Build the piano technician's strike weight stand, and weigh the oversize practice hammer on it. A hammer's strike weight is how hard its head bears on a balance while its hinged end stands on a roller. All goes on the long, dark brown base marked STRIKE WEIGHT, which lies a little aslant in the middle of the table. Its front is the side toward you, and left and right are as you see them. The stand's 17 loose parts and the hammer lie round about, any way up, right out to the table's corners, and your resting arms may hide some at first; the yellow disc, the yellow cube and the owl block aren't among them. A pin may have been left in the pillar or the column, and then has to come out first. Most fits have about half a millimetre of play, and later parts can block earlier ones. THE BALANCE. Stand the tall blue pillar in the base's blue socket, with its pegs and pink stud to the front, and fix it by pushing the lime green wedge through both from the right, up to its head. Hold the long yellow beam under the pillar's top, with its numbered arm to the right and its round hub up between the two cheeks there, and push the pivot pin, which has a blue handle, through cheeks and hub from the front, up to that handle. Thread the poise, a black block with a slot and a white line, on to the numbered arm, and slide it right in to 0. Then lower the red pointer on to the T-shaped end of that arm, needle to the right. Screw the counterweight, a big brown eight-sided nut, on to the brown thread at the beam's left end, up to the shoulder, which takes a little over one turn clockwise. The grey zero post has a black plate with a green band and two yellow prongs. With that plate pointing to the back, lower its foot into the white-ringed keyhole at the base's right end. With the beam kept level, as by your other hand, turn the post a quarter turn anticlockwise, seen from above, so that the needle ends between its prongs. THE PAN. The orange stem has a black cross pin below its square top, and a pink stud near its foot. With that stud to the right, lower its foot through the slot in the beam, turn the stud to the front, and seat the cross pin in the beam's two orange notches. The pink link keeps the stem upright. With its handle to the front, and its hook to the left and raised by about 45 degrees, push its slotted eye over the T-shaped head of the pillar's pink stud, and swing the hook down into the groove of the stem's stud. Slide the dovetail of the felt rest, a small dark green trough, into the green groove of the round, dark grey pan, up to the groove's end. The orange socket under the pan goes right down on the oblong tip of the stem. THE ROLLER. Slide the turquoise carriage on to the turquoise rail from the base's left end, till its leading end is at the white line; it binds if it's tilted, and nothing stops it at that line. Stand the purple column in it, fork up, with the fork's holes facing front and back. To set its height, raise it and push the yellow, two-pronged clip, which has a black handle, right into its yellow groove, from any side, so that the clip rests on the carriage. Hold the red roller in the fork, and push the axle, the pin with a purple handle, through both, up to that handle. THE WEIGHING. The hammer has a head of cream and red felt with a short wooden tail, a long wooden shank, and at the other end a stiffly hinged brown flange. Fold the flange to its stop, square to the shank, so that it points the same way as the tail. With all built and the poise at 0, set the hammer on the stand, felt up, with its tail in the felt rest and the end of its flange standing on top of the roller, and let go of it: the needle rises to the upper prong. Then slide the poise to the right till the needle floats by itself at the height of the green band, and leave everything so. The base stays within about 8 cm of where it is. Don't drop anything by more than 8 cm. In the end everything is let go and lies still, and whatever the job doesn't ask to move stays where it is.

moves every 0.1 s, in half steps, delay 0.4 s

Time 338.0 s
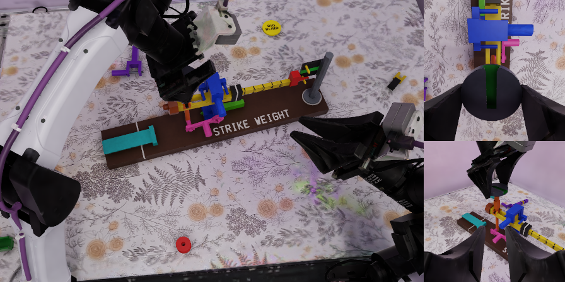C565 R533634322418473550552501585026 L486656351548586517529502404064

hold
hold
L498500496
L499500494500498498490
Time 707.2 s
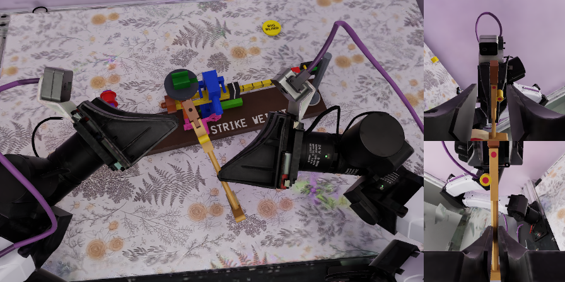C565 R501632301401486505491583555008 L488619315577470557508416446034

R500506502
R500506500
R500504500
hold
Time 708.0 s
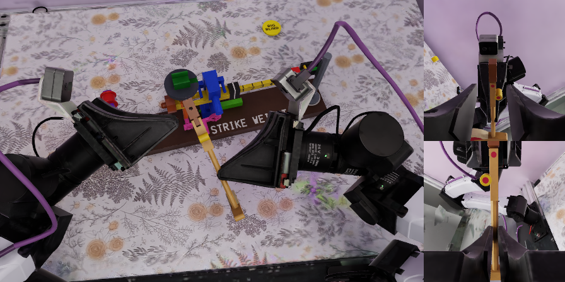C565 R501632302401486506492583554008 L488620315577471557508416446034

L523492514
L523490516500500498500
L521482518
L515476515506496497500
L511472509508498495500
L511472507510498495500
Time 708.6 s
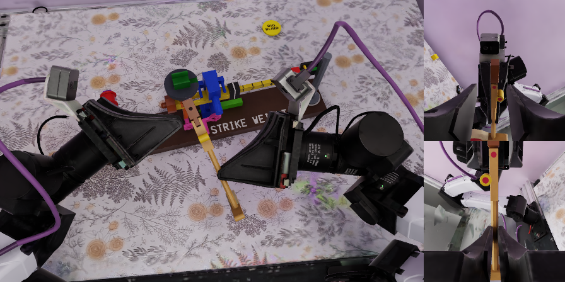C565 R501632302401487506492583555008 L490621315578473556508415448034

L509472507510498497500
L511472507510498497500
L511470507512498497500
L513472509510498497500
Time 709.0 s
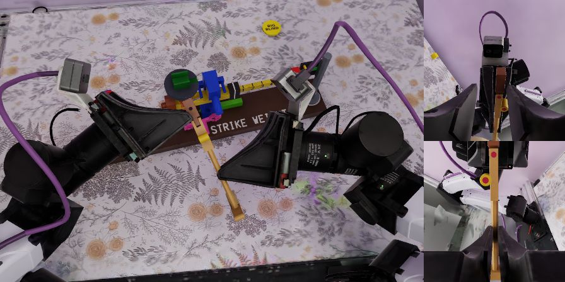C565 R501632302401487506492583555008 L492621318578474557508414450034

L511476507510498497500
L506476505510496497500
L502476500512496497500
L500476500512496497500
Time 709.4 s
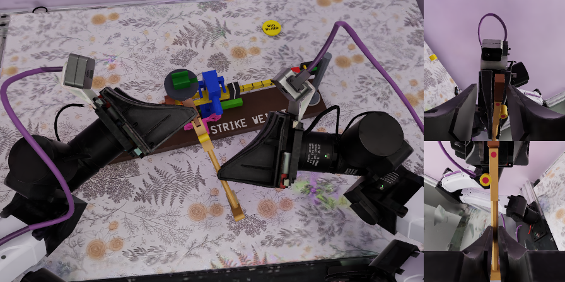C565 R501632302401487506492583555008 L494620319578474557507413450034

L500476498512498497500
L500476498512498497500
L500478498510498497500
L500488498508500499466
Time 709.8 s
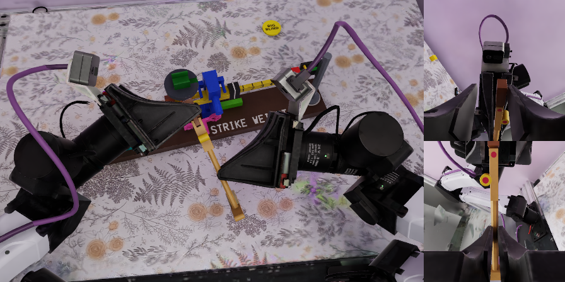C565 R501632302401487506492583555008 L495620320578474558507413451034

L500496500504500500466
L500502502500500500479
L500502500498500500491
L500502500498500500491
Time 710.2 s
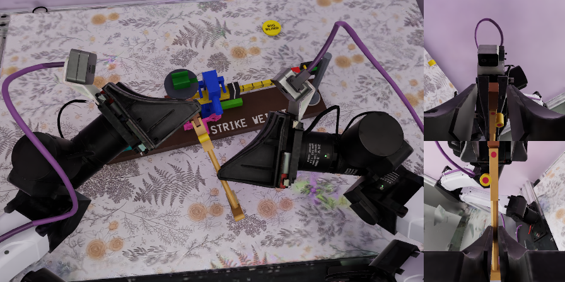C565 R501632302401487506492583555008 L495617320577471557507415447028

L500502500498500500491
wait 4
L500500498512498505491
L500496496523496510491
L503494492539494515491
L503492490548490520491
L503490488556488521491
L503490488558488523491
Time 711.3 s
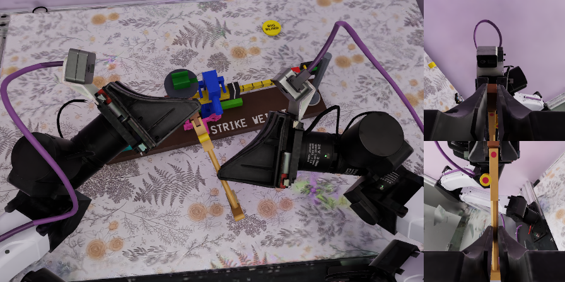C565 R501632302401486506492583555008 L495616320577469557508417445010

L503492484560488523491
L503494484562488523491
L504494482562488523491
L504496482562488523491
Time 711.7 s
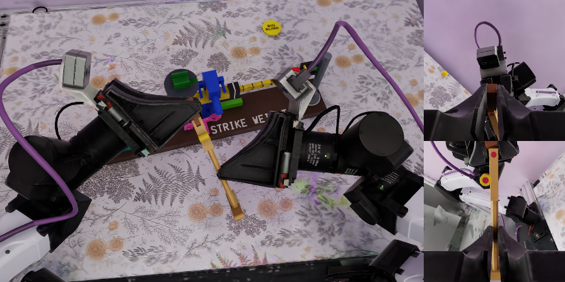C565 R501632302401486507492583555008 L496615319577465553516430430010

R500504498 L504498482562486523491
R500504498 L504500480562486523491
R500504498 L504502480562486523491
R500506500 L504504480562486523491
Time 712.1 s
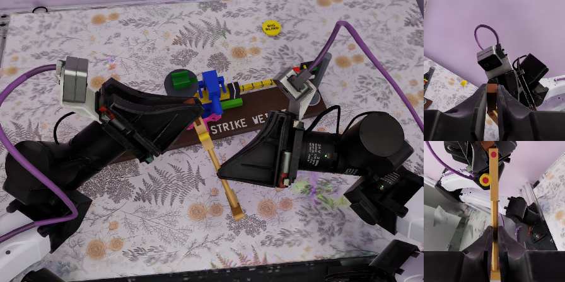C565 R501632302401486507492583555008 L496614318579460546526453415010

R498506498 L504508480562486523491
R498506500 L504510480560486523491
R498506498 L504512480560486523491
R498506498 L504514480560486523491
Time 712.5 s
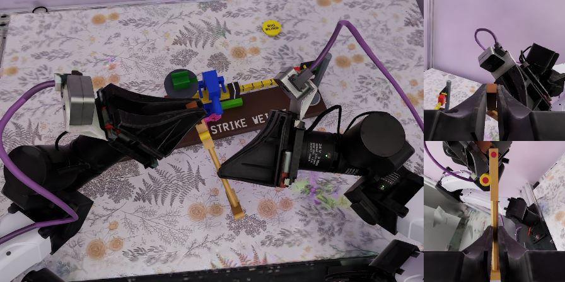C565 R501631302401486507492583555008 L497612316581456539534481408010

R498508498 L504516480560486523491
R498508498 L504518480560486523491
R498508498 L504518482560484523491
R498508500 L504520482560484523491
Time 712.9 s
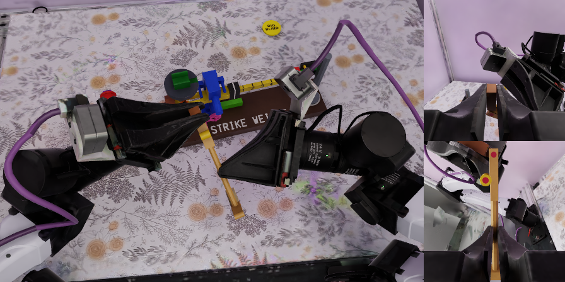C565 R501631302401485507492583556008 L498612314584456531539511409010

R498508500 L503522484560486523491
R498506500 L503522486560486523491
R498506500 L503520488552488521491
R500506500 L501520488545488518491
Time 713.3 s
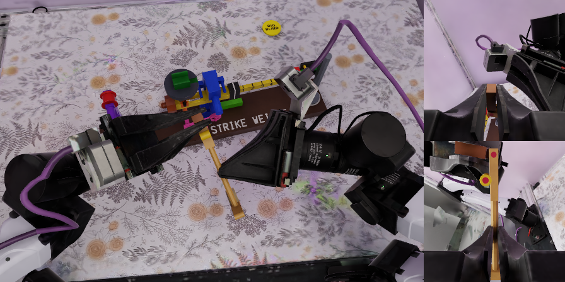C565 R502631302401485507492583556007 L498612312587457523541539418010

R500504500492498497493 L501522492535490515491
R500504500490498499493 L500522498525490512490
R500502500490500499493 L500522502519492510490
R500500500492500499493 L498522502517492510490
